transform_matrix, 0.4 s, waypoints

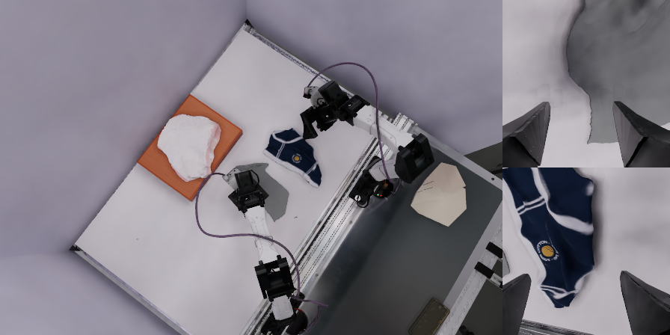R 296 -311 106, 44 30 -85, -21 -88 -42, 83. L 324 29 38, 17 -12 -98, -21 -98 8, 59. Camera 263 128 1394, 10 -15 -98, -82 -57 0
right matrix: 0.873 -0.211 0.439 0.296 -0.362 -0.884 0.295 -0.311 0.326 -0.417 -0.849 0.106; gripper: 0.083
left matrix: 0.963 -0.206 0.173 0.324 -0.186 -0.975 -0.121 0.029 0.193 0.084 -0.978 0.038; gripper: 0.059

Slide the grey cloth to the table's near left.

right matrix: 0.850 -0.201 0.488 0.289 -0.371 -0.885 0.282 -0.336 0.375 -0.421 -0.826 0.154; gripper: 0.084
left matrix: 0.966 -0.197 0.168 0.322 -0.180 -0.978 -0.110 0.032 0.186 0.076 -0.980 0.013; gripper: 0.058
